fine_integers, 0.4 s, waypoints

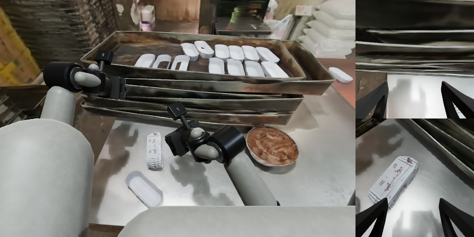R 433 72 151, 60 47 -65, 62 -78 1, 62. L 575 280 239, 74 -11 -67, -14 -99 0, 64. Base. Camera 63 60 606, 71 1 -71, 0 -100 -1
43295,7175,15100,-24873,-8687,-11479,6188,57472,28002,23933,28069,-1935,12568,6400,0,0,0

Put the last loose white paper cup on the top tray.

38560,7928,9451,-24988,-9564,-10408,6320,55718,28462,20164,28252,-1634,12466,6470,-2,0,4
